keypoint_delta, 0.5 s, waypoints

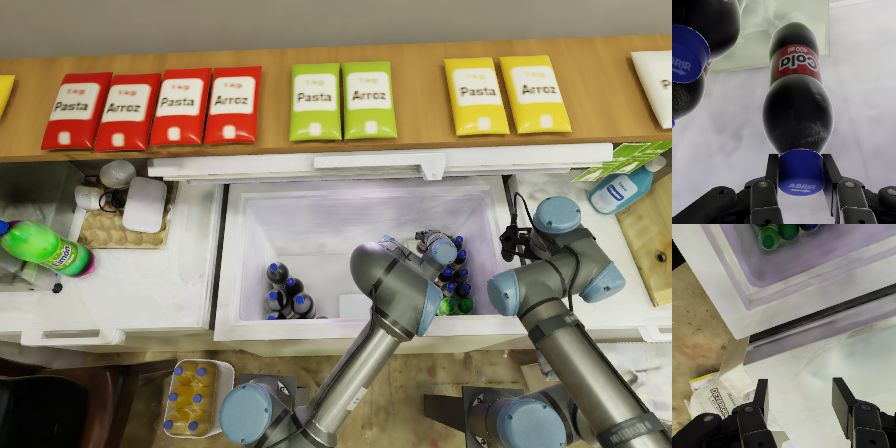R 491 949 260, 31 94 -11, 34 0 94, 46. L 329 1394 545, 7 84 53, -99 0 14, 31. Camera 1634, -3 92 39, 100 3 0

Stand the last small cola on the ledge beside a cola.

R500500500498499496501499504 L530525505511500499489500501
